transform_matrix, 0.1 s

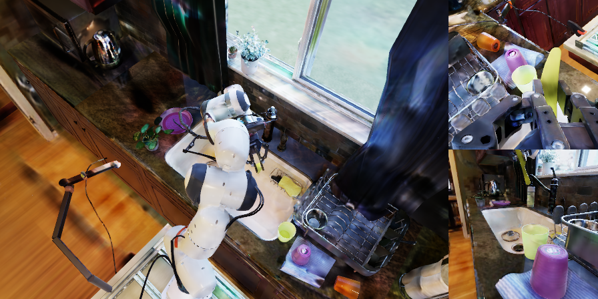R 445 46 297, -38 -78 -49, -77 56 -30, 21. Camera -128 -277 1429, 40 36 -84, 67 -74 0
matrix: -0.509 -0.774 -0.376 0.445 -0.269 0.558 -0.785 0.046 0.818 -0.298 -0.492 0.297; gripper: 0.021

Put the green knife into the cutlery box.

matrix: -0.370 -0.906 -0.207 0.460 -0.282 0.321 -0.904 -0.042 0.885 -0.276 -0.374 0.324; gripper: 0.000
